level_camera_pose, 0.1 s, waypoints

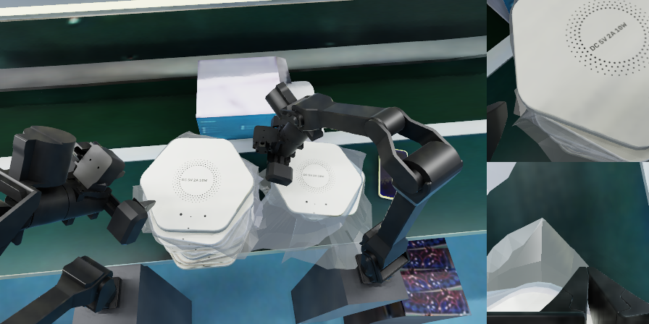R 70 723 421, -33 94 3, 13 1 99, 0. L -202 516 244, 44 75 49, 75 -1 -66, 86. Camera 764, 0 86 50, 100 0 0
R517681355467594503513501599000 L449629311544575549575499434086

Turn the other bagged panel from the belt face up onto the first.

R521681354468595503512501599000 L450629311544575549575500433086
